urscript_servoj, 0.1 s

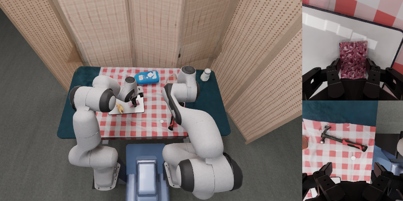R joints 0 -40 0 -152 0 113 44, 338 -251 312, 1 0 -100, -100 -2 -1, 85. L joints -5 26 -13 -129 13 154 -1, 504 72 24, 0 0 -100, -96 -29 0, 50. Camera -198 -43 1251, 51 -2 -86, -3 -100 1
servoj([0.0034, -0.6914, -0.0058, -2.6569, -0.0019, 1.9736, 0.7657]) # right
rq_move(0) # right
servoj([-0.0843, 0.4553, -0.2319, -2.2565, 0.2347, 2.6888, -0.0183]) # left
rq_move(104) # left

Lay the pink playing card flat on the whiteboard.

servoj([-0.0845, 0.4599, -0.2311, -2.2522, 0.2355, 2.6890, -0.0182]) # left
rq_move(29) # left
